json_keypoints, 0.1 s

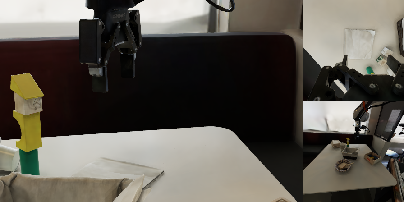R 620 -203 161, -4 2 -100, -11 99 2, 88. Camera 250 370 360, 45 -84 -31, -88 -47 0
{"arm": {"points": [624.4, -205.2, 280.9, 625.9, -256.7, 159.7, 614.4, -148.9, 162.3]}}

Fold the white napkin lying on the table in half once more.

{"done": true}
